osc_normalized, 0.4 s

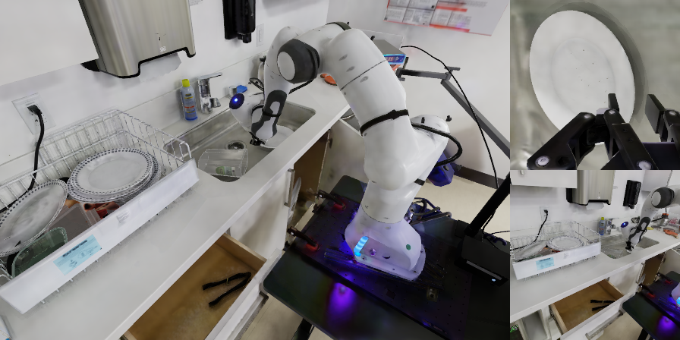R 606 -322 -52, 0 -57 -82, -4 82 -57, 33. Camera -15 604 686, 45 -62 -64, -81 -59 0

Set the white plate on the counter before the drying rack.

[0.038, -0.036, -0.077, -0.013, -0.003, 0.010, 0.25]
